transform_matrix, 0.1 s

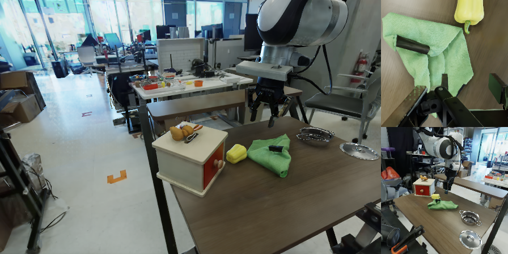R 688 62 100, -2 10 -99, 93 37 2, 57. Camera 269 454 353, 84 -30 -45, -35 -93 -3
matrix: -0.370 0.929 -0.018 0.688 0.924 0.369 0.103 0.062 0.102 0.022 -0.995 0.100; gripper: 0.057

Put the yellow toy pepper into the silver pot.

matrix: -0.329 0.943 -0.057 0.668 0.929 0.334 0.158 0.135 0.168 0.000 -0.986 0.107; gripper: 0.063
